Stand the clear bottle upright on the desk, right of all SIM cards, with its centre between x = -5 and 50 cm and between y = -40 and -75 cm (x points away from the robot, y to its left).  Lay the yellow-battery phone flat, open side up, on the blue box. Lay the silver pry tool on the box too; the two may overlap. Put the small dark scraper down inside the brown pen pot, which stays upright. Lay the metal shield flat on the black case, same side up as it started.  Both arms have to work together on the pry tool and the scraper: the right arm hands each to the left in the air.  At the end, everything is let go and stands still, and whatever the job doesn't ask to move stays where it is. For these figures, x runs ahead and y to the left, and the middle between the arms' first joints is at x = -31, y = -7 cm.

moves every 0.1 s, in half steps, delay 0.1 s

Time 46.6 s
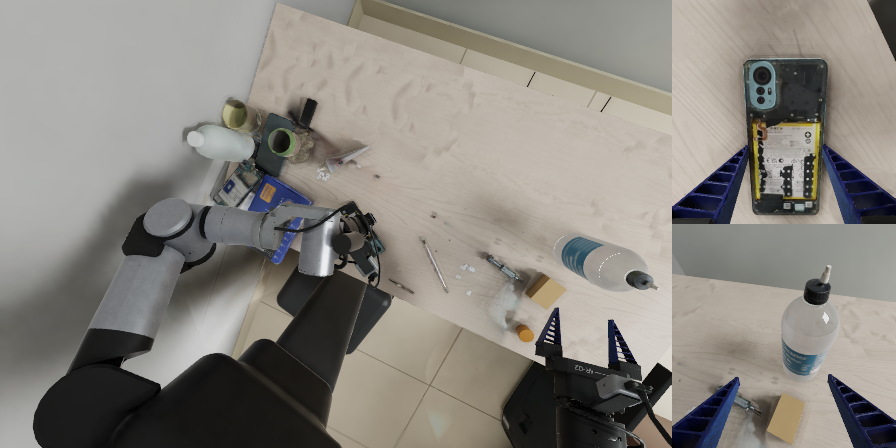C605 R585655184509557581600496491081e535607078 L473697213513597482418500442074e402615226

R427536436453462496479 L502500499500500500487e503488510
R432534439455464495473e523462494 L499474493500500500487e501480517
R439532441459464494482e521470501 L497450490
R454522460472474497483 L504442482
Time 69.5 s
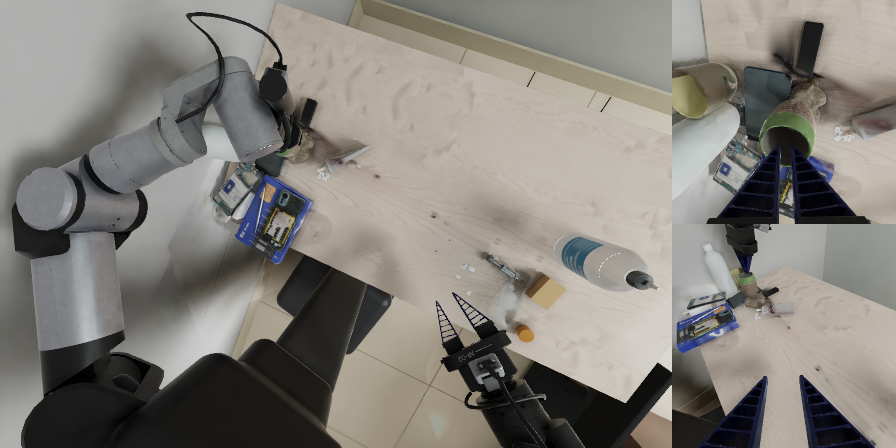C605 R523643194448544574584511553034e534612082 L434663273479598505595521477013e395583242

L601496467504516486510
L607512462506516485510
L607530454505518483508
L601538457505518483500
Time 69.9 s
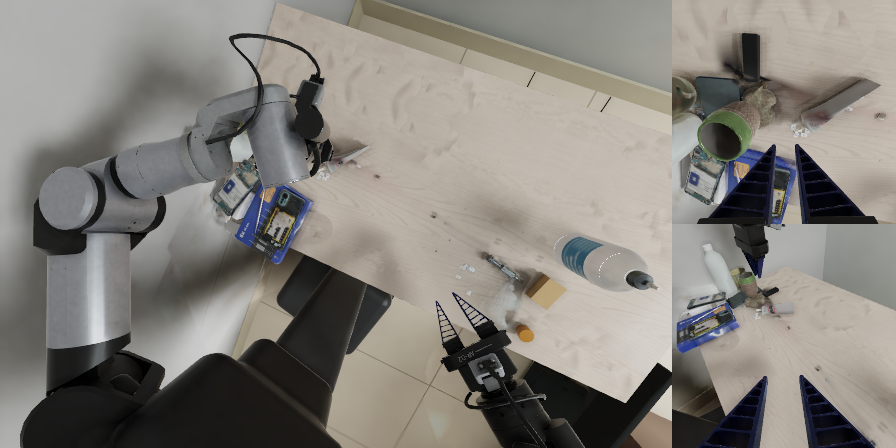C605 R523643194448544574584511553034e534612082 L456666266491599510593512466023e403585242

L594550454504516486500
L591558454503516488500
L585564453503514488500
L582566456503514488500
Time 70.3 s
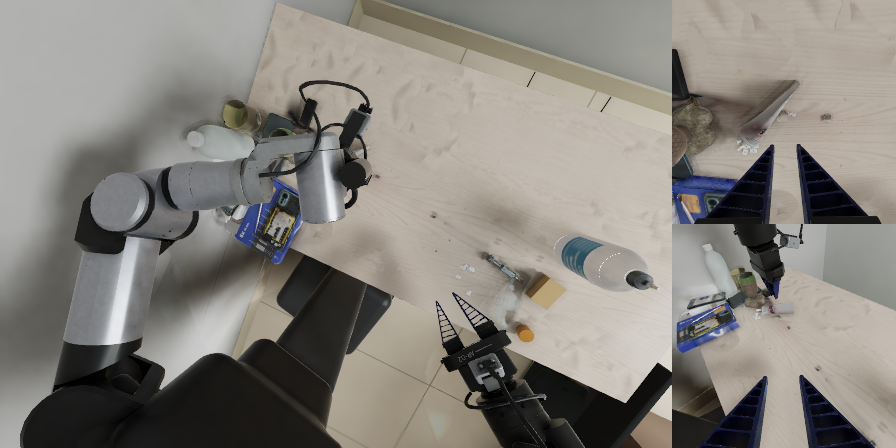C605 R523643194448544574584511553034e534612082 L476677256504599514589503455025e413593238

L560570466501510492500
L537574479502506496500
L512562493
L500548497
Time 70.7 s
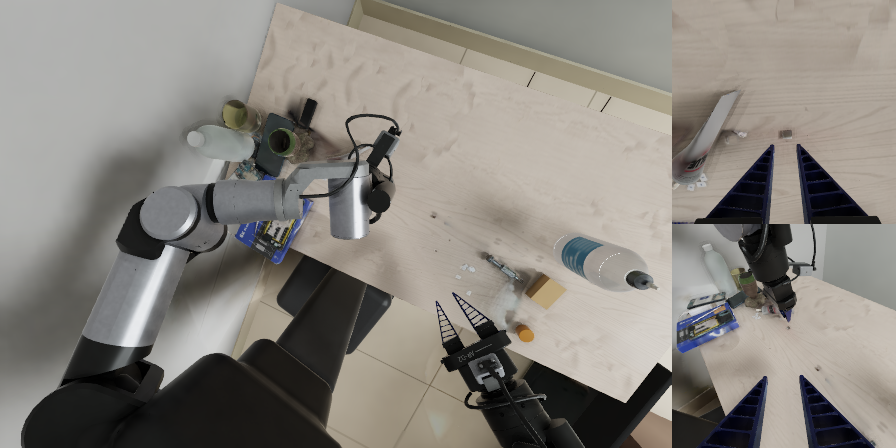C605 R523643194448544574584511553034e534612082 L486691251509599515586500450025e420600233

L497524502e503520488
L499508498e499512493
hold
hold
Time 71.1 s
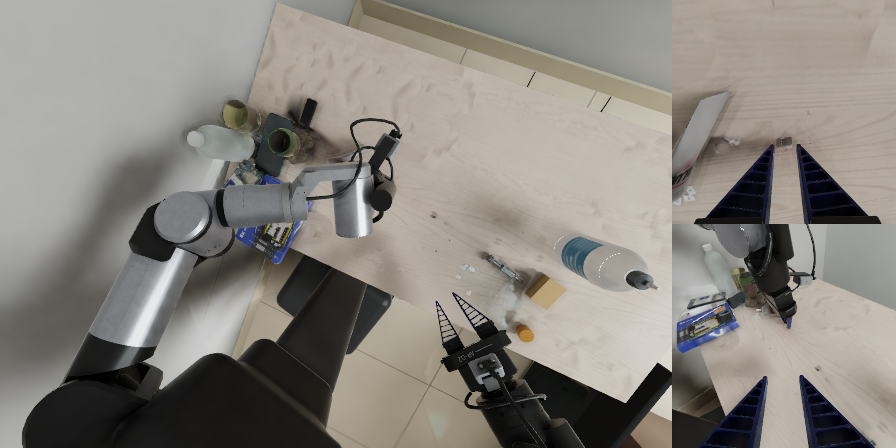C605 R523643194448544574584511553034e534612082 L485694251508598515587500450025e421603231

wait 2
L500506500
L500514500
L499516498
L499516498
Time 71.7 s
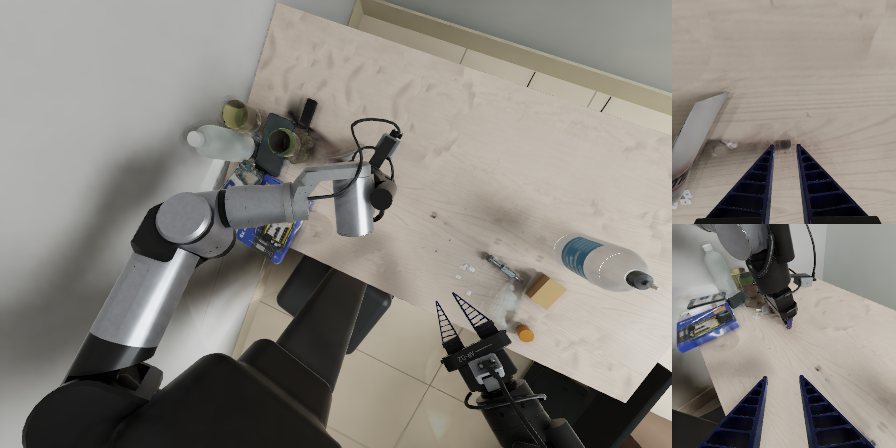C605 R523643194448544574584511553034e534612082 L486696251509598515587500450025e421603231

L499508498
L497504500
L498502501500500500476
L497500502500500500476
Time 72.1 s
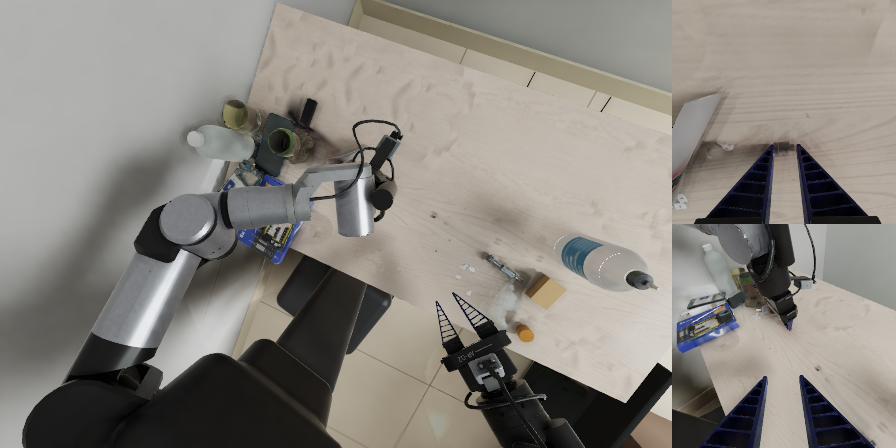C605 R523643194448544574584511553034e534612082 L486697251509598515587500450011e422604230

L497500502500500500489
L498502501500500500491
L498484501500500500491
L498468501500500500491
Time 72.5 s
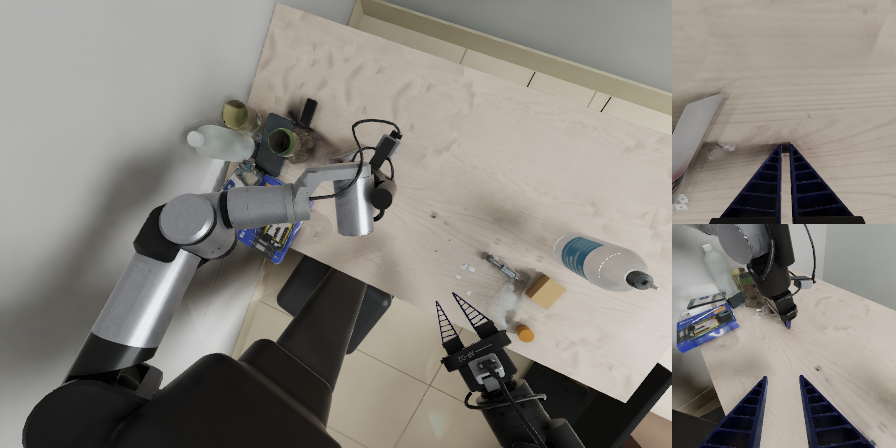C605 R523643194448544574584511553034e534612082 L485697251508599515587500450010e421603231

L502450503
L504440499
L504448502
L504460502
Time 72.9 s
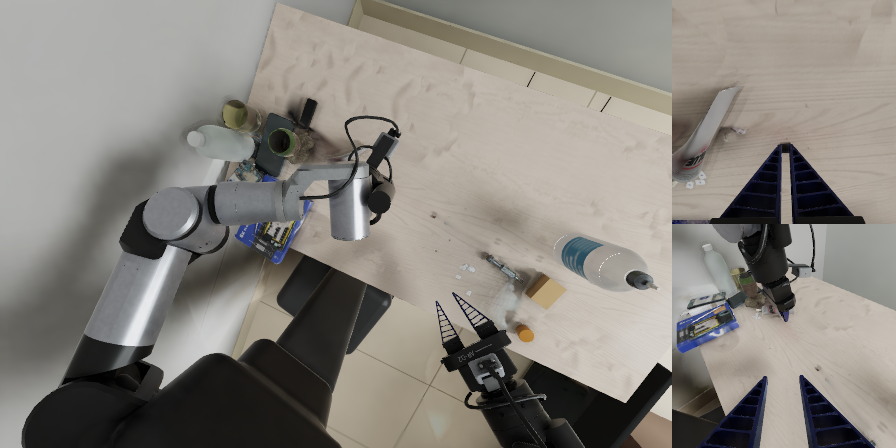C605 R523643194448544574584511553034e534612082 L485686251509599515586500450010e419600233

L503478500
L504492502
hold
hold
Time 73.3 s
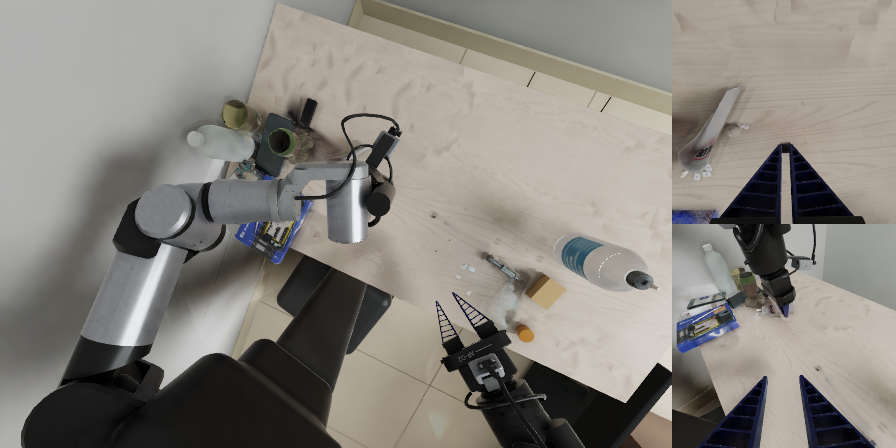C605 R523643194448544574584511553034e534612082 L485684251509599515587500450010e417598235

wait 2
L481490515500494500491
L462484530498486501491
L434482555498480501491
L416482568498480501491
L405492583500482500491
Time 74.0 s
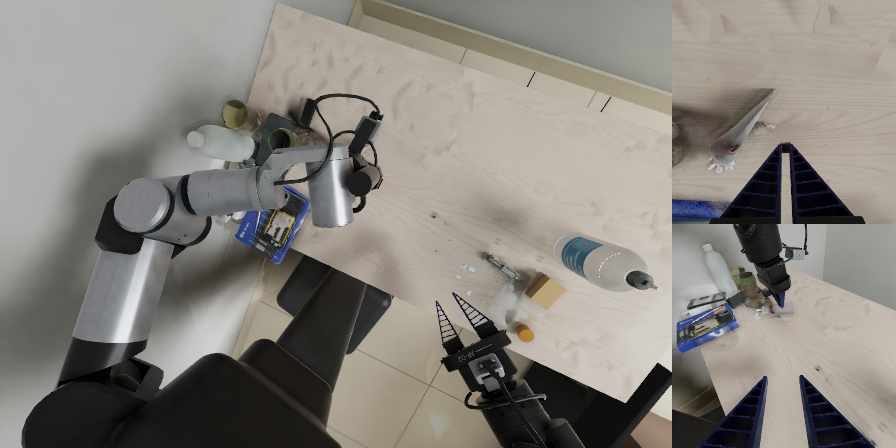C605 R523643194448544574584511553034e534612082 L473680261506599515592500461010e409595238

L407500586500488500491
L405510590500492500491
L408516593502494499491e459508497
L406522594e475514494
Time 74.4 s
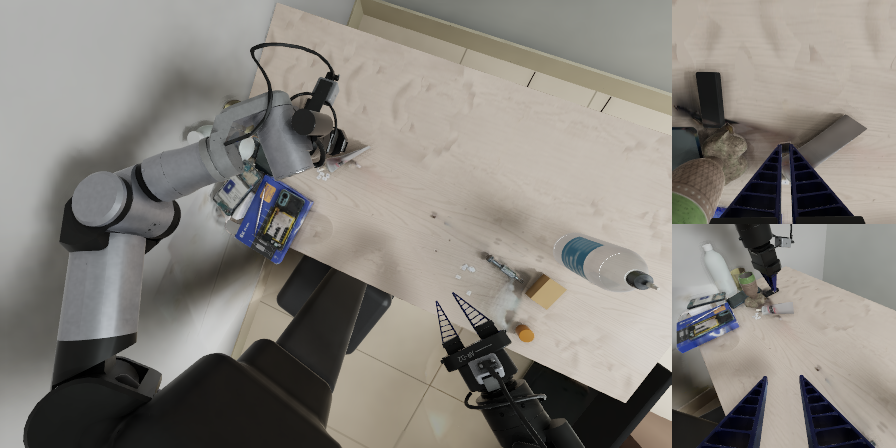C605 R523643194448544574584511553034e534612082 L454681280506599516594500465010e399593239

L409526592
L435540566501494502491
L458554538501494502491
L486548511
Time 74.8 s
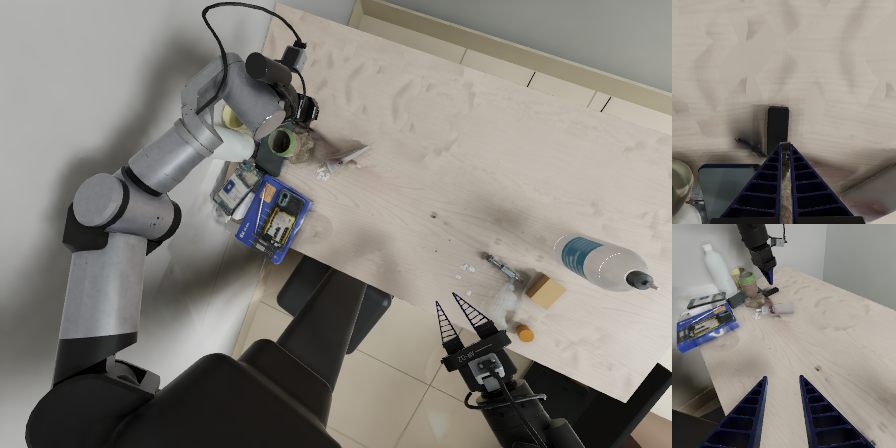C605 R523643194448544574584511553034e534612082 L442689294506598516594499467010e398596238

L488534504
L499518498
L499506498
L497502500500500500515
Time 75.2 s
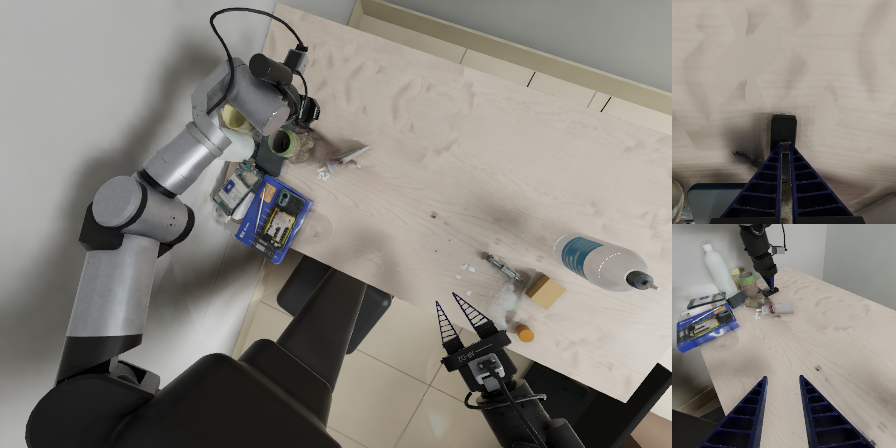C605 R523643194448544574584511553034e534612082 L440693294506599516595500468010e401598237

L497502500500500500515
L497500500500500500511
L498500501
hold
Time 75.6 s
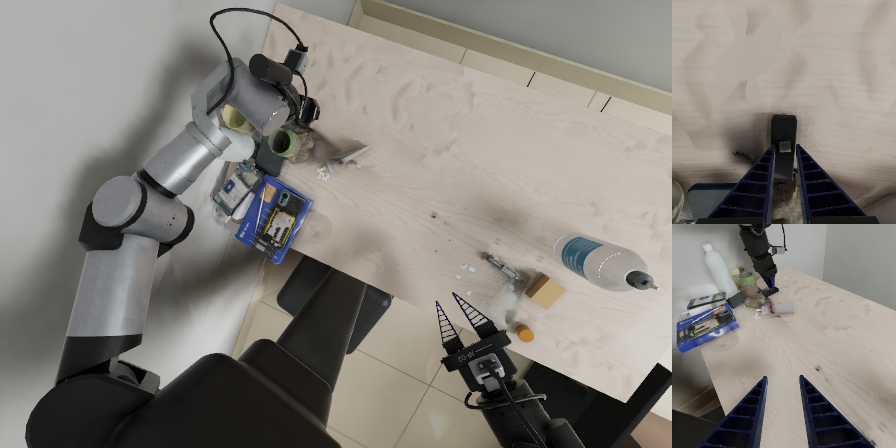C605 R523643194448544574584511553034e534612082 L440693294506599516595500468023e401598237

hold
hold
hold
L503482498
L503462498
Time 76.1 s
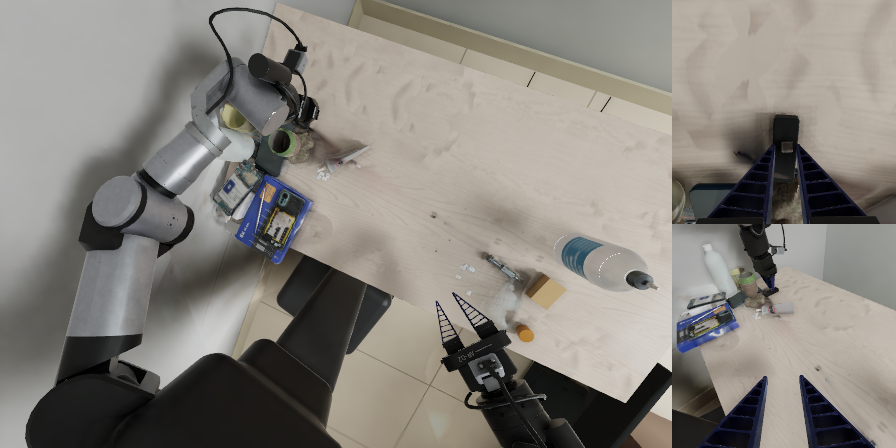C605 R523643194448544574584511553034e534612082 L440692294506599516595499468023e400597238

L515436496
L529420492
L541416491502502499506
L540420489502502499506
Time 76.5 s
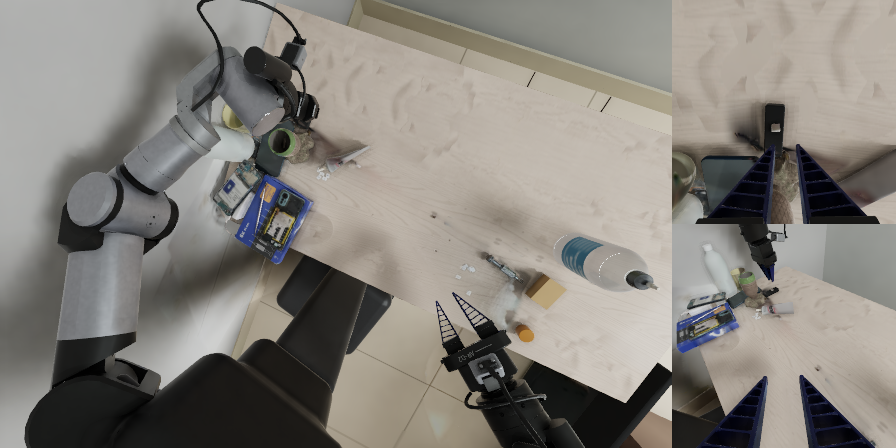C605 R523643194448544574584511553034e534612082 L445678292506599516595500468026e397592240

L531440491
L522458496
L509480498
L502492503
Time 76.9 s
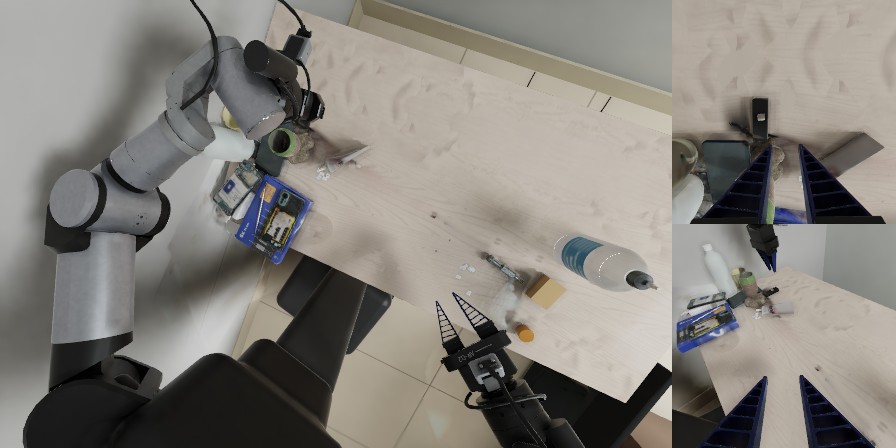C605 R523643194448544574584511553034e534612082 L450669291506598516594499467028e397588241

hold
hold
hold
hold
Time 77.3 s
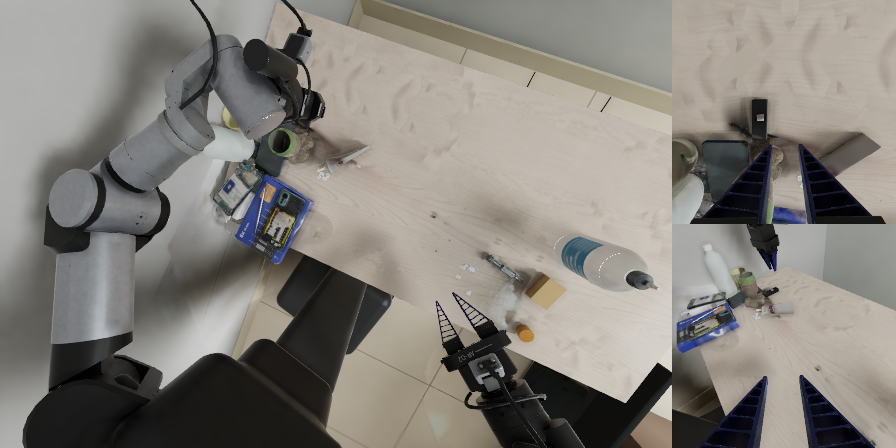C605 R523643194448544574584511553034e534612082 L450669291506598516595499467028e397588241

hold
hold
hold
hold
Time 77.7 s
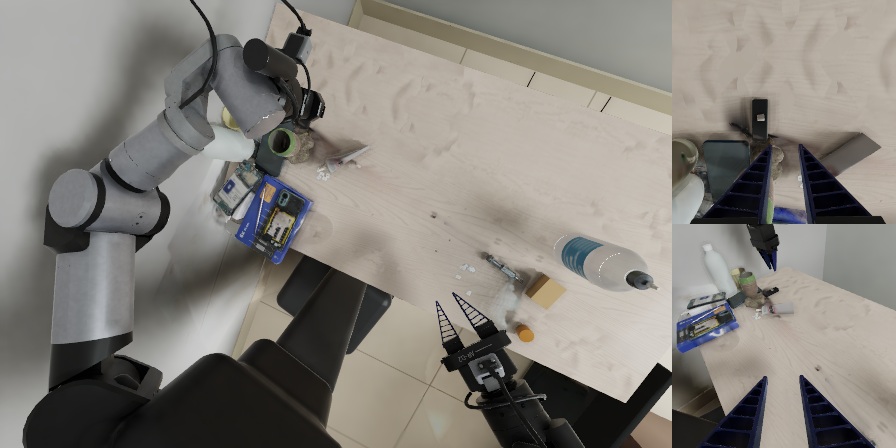C605 R523643194448544574584511553034e534612082 L450669291506598516595499467028e397588241

hold
hold
hold
hold
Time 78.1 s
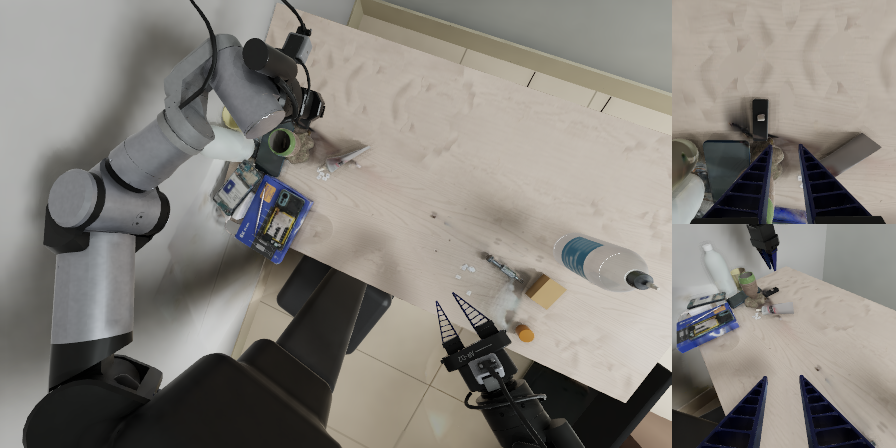C605 R523643194448544574584511553034e534612082 L450669291506598516595499467028e397588241

done
